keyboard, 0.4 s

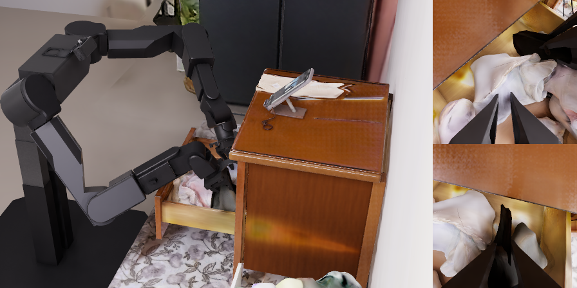R 44 1269 1681, 61 79 0, 0 0 -100, 16. L 58 1260 1808, 30 81 -50, -85 0 -52, 19. Base. Camera 1509, 0 55 84, 100 0 0

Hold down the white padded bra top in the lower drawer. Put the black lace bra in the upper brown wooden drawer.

R> a7 f4 w7 q6 j5 x16 L> x1
